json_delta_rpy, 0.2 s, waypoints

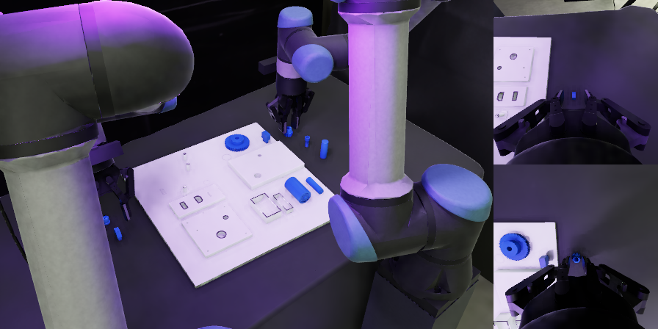R 503 -347 36, 0 0 -100, -13 -99 0, 27. L 474 168 57, -47 6 -88, 12 99 0, 43. Camera -272 427 835, 59 -48 -65, -63 -77 0

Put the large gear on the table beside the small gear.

{"right": {"position": {"x": 1.0, "y": -1.0, "z": 18.9}, "grip": 0.51}, "left": {"position": {"x": -0.1, "y": -0.1, "z": 0.1}}}
